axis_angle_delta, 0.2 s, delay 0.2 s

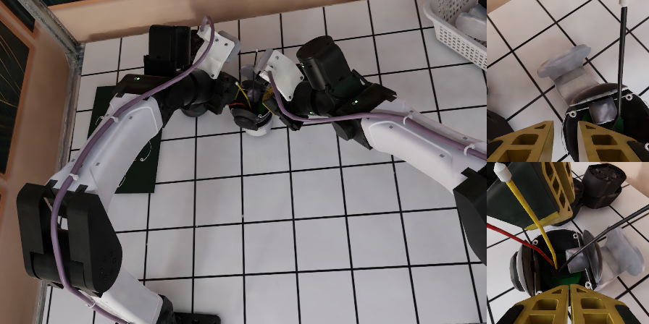R 418 119 134, 37 76 -54, 90 -43 1, 0. L 448 200 139, 54 -32 -78, -52 -85 -1, 14. Camera -10 -20 877, 36 22 -91, 8 -98 -20

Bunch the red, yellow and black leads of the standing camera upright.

right position: 0.0 0.0 0.1; rotation: 0.52 -0.85 0.06 0.1
left position: -0.1 0.2 -0.3; rotation: 0.01 1.00 0.00 0.9; gripper: 0.0
